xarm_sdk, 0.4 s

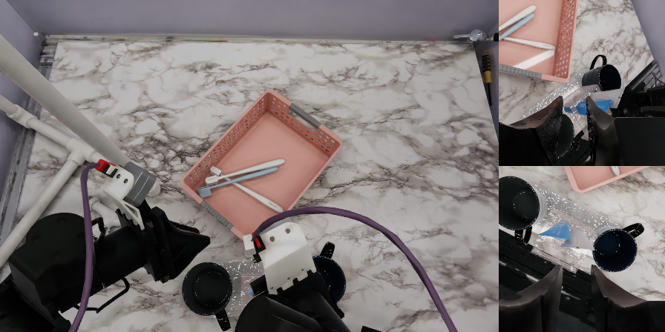R 148 -54 230, 51 27 -82, 50 -87 3, 30. L 226 83 237, 56 -72 -42, -44 -69 58, 24. Camera 148 0 756, 34 1 -94, 2 -100 0
right.set_servo_cartesian([148.4, -54.2, 230.4, 177.7, -35.3, 31.3])
right.set_gripper_position(298)
left.set_servo_cartesian([226.0, 83.2, 236.9, 126.0, -44.2, 11.1])
left.set_gripper_position(236)

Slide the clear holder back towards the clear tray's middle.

right.set_servo_cartesian([124.3, -43.4, 195.2, 181.5, -42.1, 6.1])
right.set_gripper_position(292)
left.set_servo_cartesian([233.3, 77.9, 272.1, 117.6, -49.2, 16.6])
left.set_gripper_position(238)
